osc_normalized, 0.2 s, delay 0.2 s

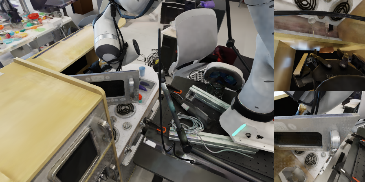R 722 120 253, 75 28 -59, -34 94 0, 87. Camera 186 539 769, 34 -64 -69, -88 -47 0

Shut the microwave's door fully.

[-0.002, -0.002, 0.001, 0.000, 0.000, 0.000, -0.96]
